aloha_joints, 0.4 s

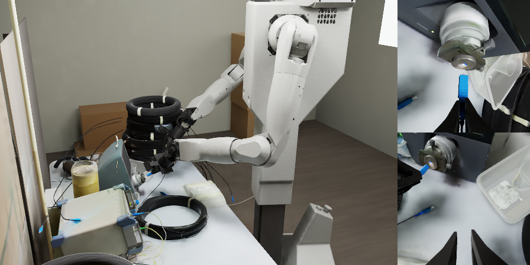R joints -15 -50 57 102 -60 -27 -23, 501 -170 175, 58 27 -77, 41 -91 0, 15. L joints 14 19 -49 -80 103 4 -32, 553 -55 124, 55 -44 -71, 40 -61 69, 6. Torso joints -100. Base. Camera 446 1631 935, -6 -94 -34, -100 6 0
[0.251, 0.327, -0.863, -1.395, 1.805, 0.065, -0.551, 0.06, -0.263, -0.881, 0.990, 1.779, -1.052, -0.464, -0.401, 0.16, -0.100, 0.000, 0.000, 0.000]

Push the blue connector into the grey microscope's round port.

[0.259, 0.323, -0.863, -1.380, 1.805, 0.069, -0.544, 0.00, -0.263, -0.881, 0.990, 1.779, -1.052, -0.464, -0.401, 0.18, -0.100, 0.000, 0.000, 0.000]
